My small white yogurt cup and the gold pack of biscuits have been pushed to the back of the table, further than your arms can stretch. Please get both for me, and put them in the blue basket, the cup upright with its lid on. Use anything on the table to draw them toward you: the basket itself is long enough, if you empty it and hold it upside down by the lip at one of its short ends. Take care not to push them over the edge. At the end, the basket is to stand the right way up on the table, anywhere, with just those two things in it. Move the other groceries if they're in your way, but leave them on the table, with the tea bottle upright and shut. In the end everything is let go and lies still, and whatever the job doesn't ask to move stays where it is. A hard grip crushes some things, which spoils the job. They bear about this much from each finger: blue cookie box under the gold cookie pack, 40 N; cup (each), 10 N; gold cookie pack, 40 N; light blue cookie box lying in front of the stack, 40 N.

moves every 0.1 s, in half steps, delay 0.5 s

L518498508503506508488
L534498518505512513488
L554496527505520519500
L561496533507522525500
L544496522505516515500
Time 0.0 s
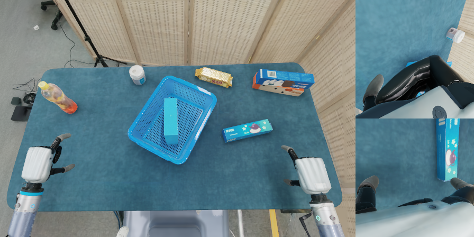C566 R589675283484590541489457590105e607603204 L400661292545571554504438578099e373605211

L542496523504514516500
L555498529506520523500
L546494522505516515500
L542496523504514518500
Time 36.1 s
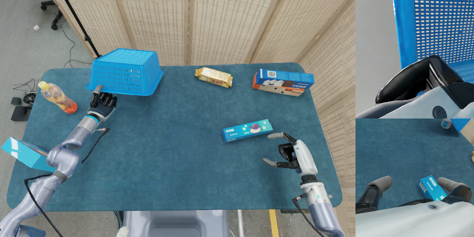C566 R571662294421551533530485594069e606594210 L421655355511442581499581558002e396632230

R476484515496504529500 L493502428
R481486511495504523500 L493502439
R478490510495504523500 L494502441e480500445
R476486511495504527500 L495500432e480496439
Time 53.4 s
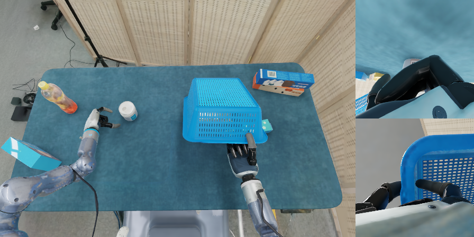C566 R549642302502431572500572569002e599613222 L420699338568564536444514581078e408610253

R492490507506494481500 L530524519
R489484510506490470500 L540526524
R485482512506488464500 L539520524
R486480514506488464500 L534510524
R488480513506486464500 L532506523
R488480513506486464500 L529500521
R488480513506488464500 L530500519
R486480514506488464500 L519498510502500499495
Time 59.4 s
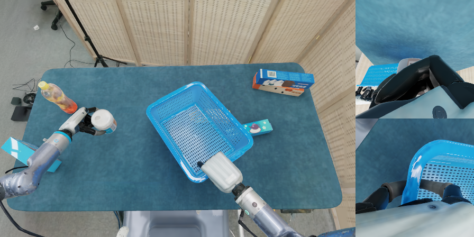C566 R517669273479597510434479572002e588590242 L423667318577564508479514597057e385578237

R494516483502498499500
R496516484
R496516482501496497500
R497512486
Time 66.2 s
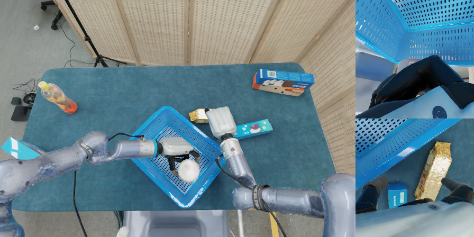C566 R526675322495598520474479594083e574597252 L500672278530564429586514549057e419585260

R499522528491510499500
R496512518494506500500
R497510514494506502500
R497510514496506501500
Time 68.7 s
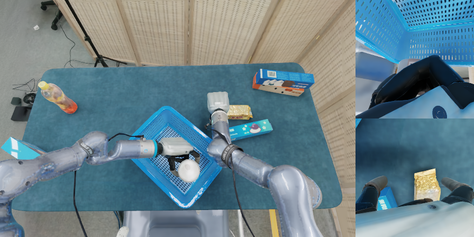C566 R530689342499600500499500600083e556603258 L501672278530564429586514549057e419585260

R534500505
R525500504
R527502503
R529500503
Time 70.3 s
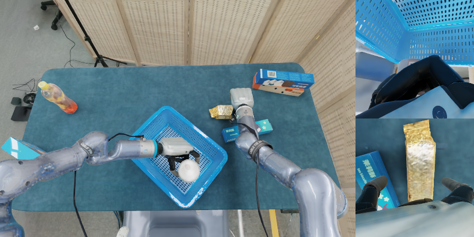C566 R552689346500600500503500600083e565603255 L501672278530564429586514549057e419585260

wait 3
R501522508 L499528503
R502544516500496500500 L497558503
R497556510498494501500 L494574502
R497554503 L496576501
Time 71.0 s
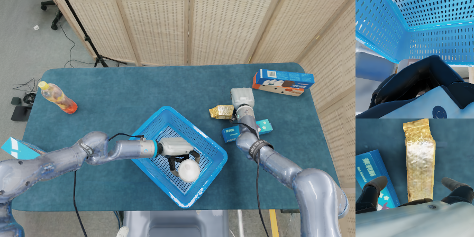C566 R553689346500600500503500600083e565605255 L501672278530564429586514549057e420587260

R496538501498496501500 L498554501
R496534499 L499554498
R498536501 L500564500
R495532498 L497554499
R494518494500500500460 L498538501
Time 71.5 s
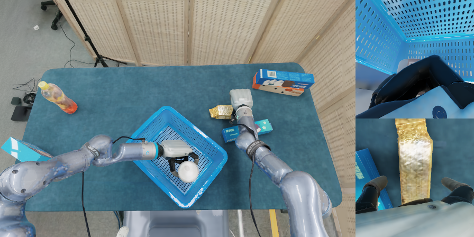C566 R554698349500600501501499600083e562612254 L500685278530564429586514549057e422596260

R497502499500500500460 L501536502
R500500500500500500460 L497538499
R501498502500500500460 L499532498
R501498502500500500462 L498518501
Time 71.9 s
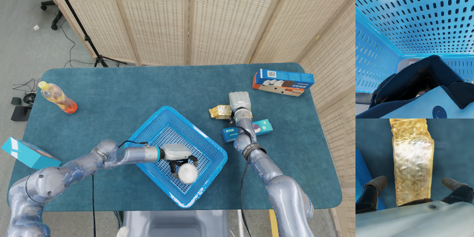C566 R554703350500600500500500600083e558619252 L500695278530564429586514549057e424606259

R501498502500500500462 L497506499
R498498501500500500462 L497502499501500502529
L497502499501500502529
L498502501498500501513
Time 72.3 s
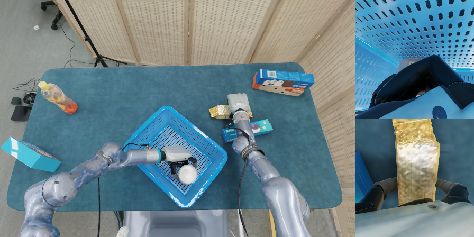C566 R554705349500600500500500600044e557620252 L500703278530564429586514549057e427614257

hold
L497504499
hold
R500472500
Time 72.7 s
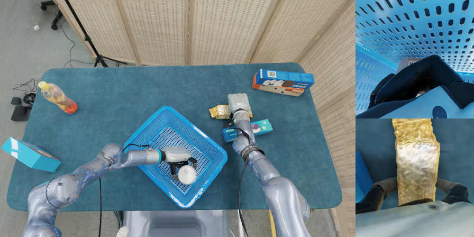C566 R554705349500600500500500600044e557620252 L500703278530564429586514549073e428615257

R500442500
R508422506
R508422506
R503424503
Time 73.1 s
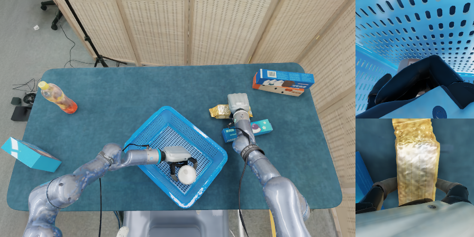C566 R554705349500600500500500600044e558619252 L500704278530564429586514549074e428615257

R503448501
R497448497 L494486508
R486442486500502500490 L492472518
R485428488 L489464523
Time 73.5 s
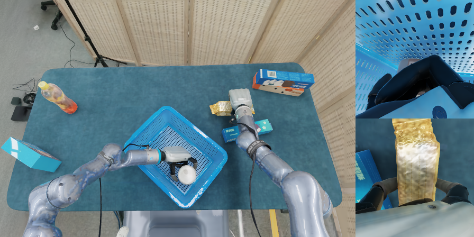C566 R553692349500600499500501600044e564607255 L500704278530564429586514549074e428615257

R494452494 L492476513
R479468482502504499490 L494462506
R460474465499508498490 L496440501
R448468461500506500490 L498424507
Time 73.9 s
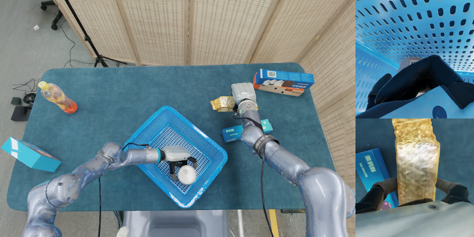C566 R551680348500600499500501600044e566596255 L499701280530564429586514549074e427613257

R467474478 L499446504
R465484474500504500490 L485454505
R453488464500508500490 L469450507500496500500
R438488457500506500490 L460444512
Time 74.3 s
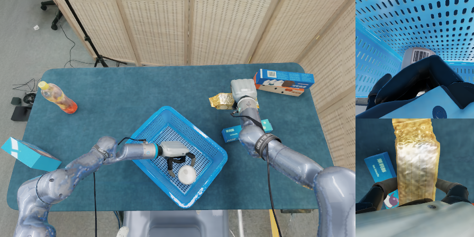C566 R546672343500600500504500600044e565586255 L498693282530564429586514549074e425606259

R458492471 L471462508500496500500
R467494478500502500490 L460474508500494500500
R470494477500506500490 L441478508500492500500
R460496472 L428476513500490500500
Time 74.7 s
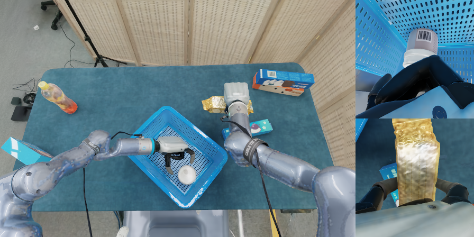C566 R540668338500600500507500600044e562582256 L496683283530564429586514549074e422596260

R472498480 L451484507500494500500
R488500491 L451484507500494500500
L441478508500492500500
L428478513500490500500
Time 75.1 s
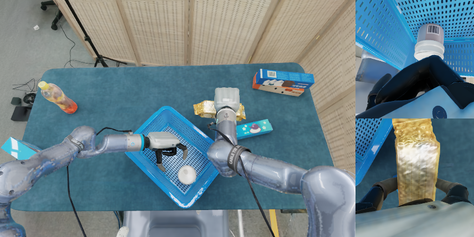C566 R531666332501600501510499599044e556580257 L488675285532564430584514552074e417588259

L451484507500494500500
L450484509500492500500
L440478511500492500500
L426480514500490500500
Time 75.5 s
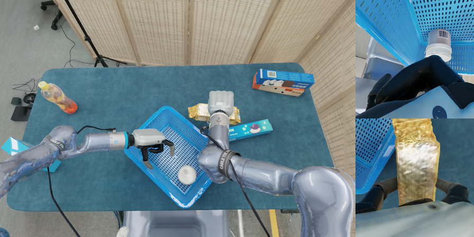C566 R527665329501600500511500599044e553580257 L475670287536565433581514557074e410584256

L451484511500494500500
L450484509501494502500
L440478511500492500500
L427478516500490500500
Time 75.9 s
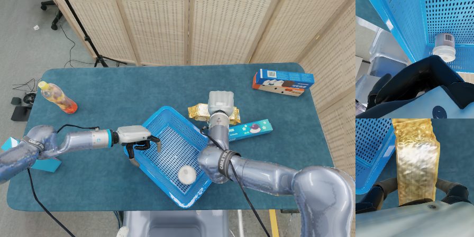C566 R527665329500600500511500599044e553580257 L464666289539564434578514561074e405581254

L448486510500494500500
L450486509501494502500
L444482510500492500500
L441482513503492501500
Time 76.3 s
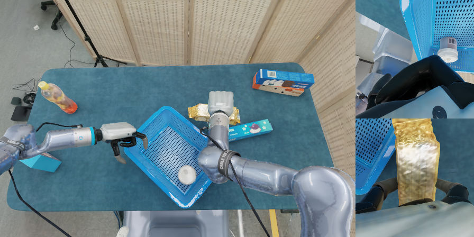C566 R527665329500600500511500599044e553580257 L453662291543564436575514564074e401579251

L452486509503494501500
L470490504
L474494503500496500500
L476494504
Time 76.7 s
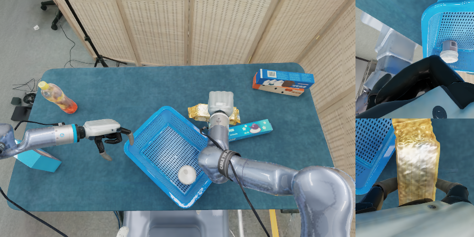C566 R527665329500600500511500599044e553580257 L443659292545564438573514567074e398579249

L476494504
L482496502500498500500
L484498502
L485498501500496500500
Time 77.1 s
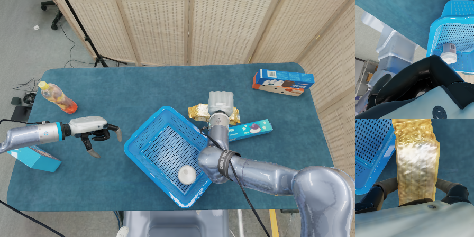C566 R527665329500600500511500599044e553580257 L435656294547564440570514570074e395580247

L485498501
L484496502
L490498501
L496500499
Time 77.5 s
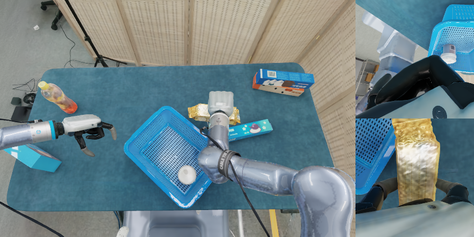C566 R527665329500600500511500599044e553580257 L431655295548565441569514571074e394581247

hold
hold
hold
R479504482500504500490
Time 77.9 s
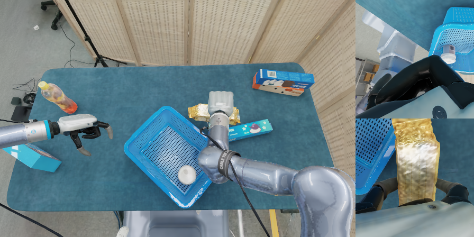C566 R527665329500600500511500599044e553580257 L428654295549565441568514572075e393581246

R456510465500508500490
R436512453498506501490
R439510454500506500490
R441510455500506500490
R457508469
R459508470500504500490
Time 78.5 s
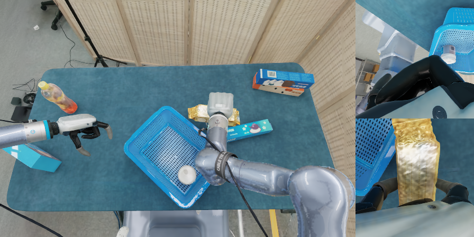C566 R523666325500600500515500599043e549581258 L428654295549565441568514572075e393582246

R452508462502508499490
R438512452500506500490
R457508469
R459514470500504500490
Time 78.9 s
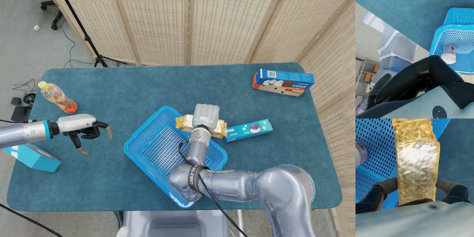C566 R513668317500600500518500598043e539584259 L428654295549565441568514572075e393582246

R456520465500506500490
R443528454498504501490
R466516472
R479534484500502500490
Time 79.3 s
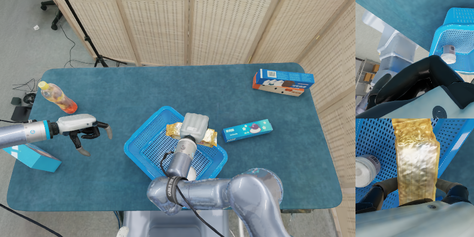C566 R503671309500600500522500597043e527589257 L428654295549565441568514572075e393582246

R486554490
R484562485
R491562493
R496566499
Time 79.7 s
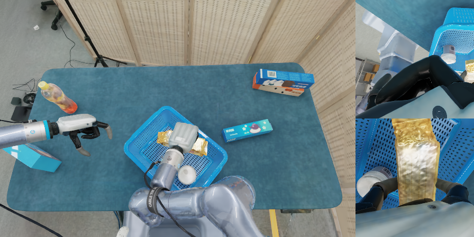C566 R495675302500600499526501597043e519595254 L428654295549565441568514572075e393582246

R499562498
R502558499
R501556502
R500548500
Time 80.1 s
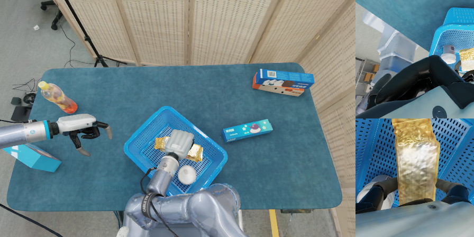C566 R492686301500600500527500596043e514603251 L428654295549565441568514572075e393582246

R499538498
R500518500
R502506499
R503500501500502500525
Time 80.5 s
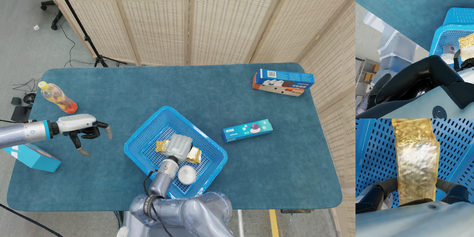C566 R492698301500600500527500596043e512612248 L428654295549565441568514572075e393582246

R501500502500502500525
R500500500500500500520
R499502498500500500506
hold
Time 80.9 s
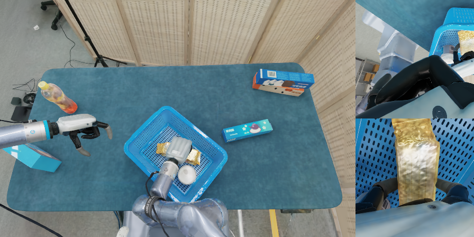C566 R492703300500600500527500596043e511616246 L428654295549565441568514572075e393582246

hold
hold
hold
hold
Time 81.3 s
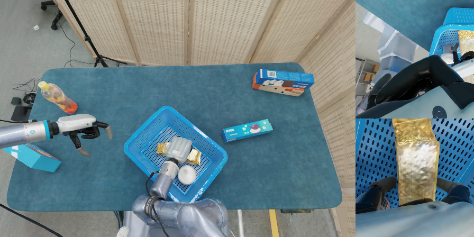C566 R492703300500600500528500596056e511617245 L428654295549565441568514572075e393582246

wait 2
R500474500
R500446500
R499412504
R499396504
R511388507e523408530
R523390505e533408526
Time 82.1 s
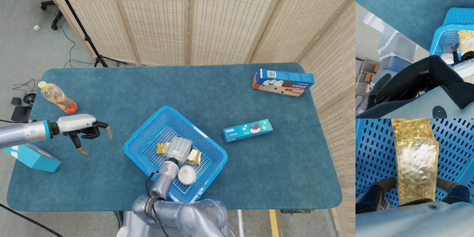C566 R492703300500600500528500596056e511615246 L428654295549565441568514572075e393582246

R556410508500500500530
R582430509500500500530
R588452509500502500515
R577464508
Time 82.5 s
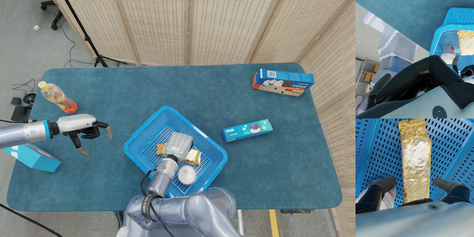C566 R493686300500600500528500596056e515603251 L428654295549565441568514572075e393582246

R570470507
R544480505
R544480505
R556476503
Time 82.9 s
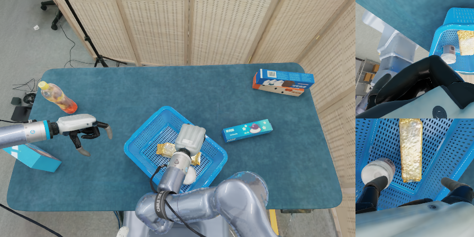C566 R504669301500600500527500596082e526588257 L428654295549565441568514572075e393582246

R572470506
R544482505
R544482505e545488495
R549480501e554484489
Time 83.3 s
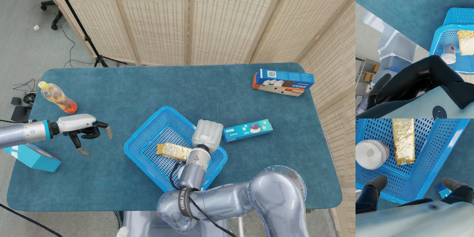C566 R516663302500600500527500596083e539581258 L428654295549565441568514572075e393582246

R554476504
R541482502
R527488503
R522490501
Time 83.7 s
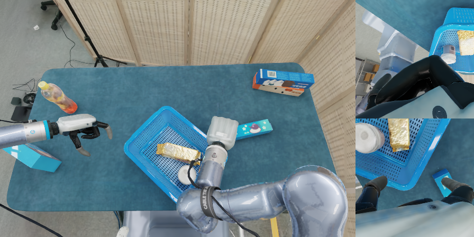C566 R526659302500600500527500596083e549576257 L428654295549565441568514572075e393582246

R522490501
R522492501
R519494500
R517494500
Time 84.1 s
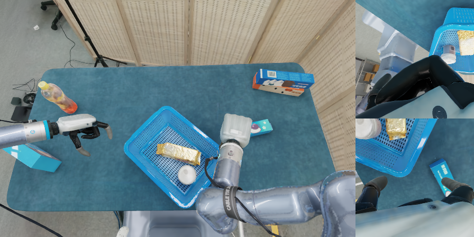C566 R534655303500600500528500596083e556573255 L428654295549565441568514572075e393582246

R517494500
R517494500
R515496501
R511498500
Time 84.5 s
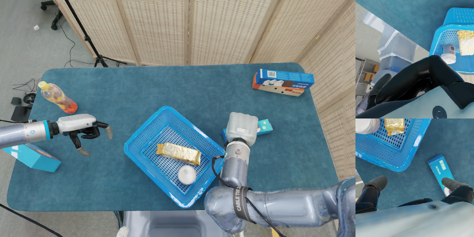C566 R538653303499600500527500596083e560570253 L428654295549565441568514572075e393582246

R506500498
R504500499
hold
hold
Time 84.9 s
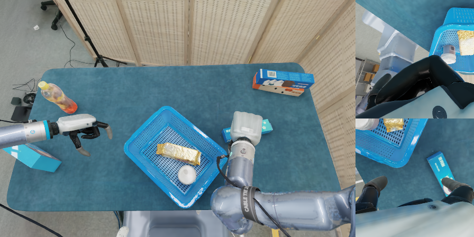C566 R541652304499600500528500596083e562569252 L428654295549565441568514572075e393582246

hold
hold
hold
hold
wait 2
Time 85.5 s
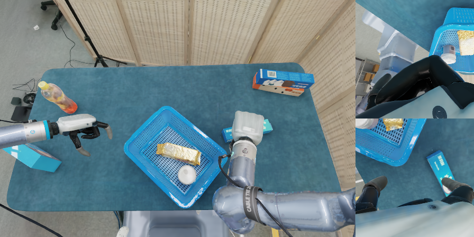C566 R541652304499600500528500596083e563569251 L428654295549565441568514572075e393582246

hold
hold
hold
hold
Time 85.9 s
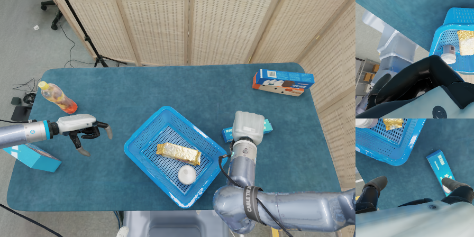C566 R542652304500600500528500596083e563569251 L428654295549565441568514572075e393582246

hold
hold
hold
hold
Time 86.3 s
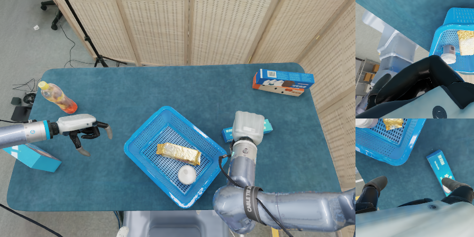C566 R542652304500600500528500596083e563568251 L428654295549565441568514572075e393582246

hold
hold
hold
hold
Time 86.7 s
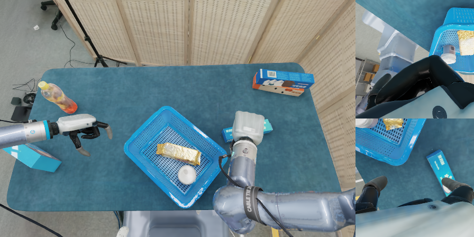C566 R542652304500600500527500596083e563568251 L428654295549565441568514572075e393582246

done
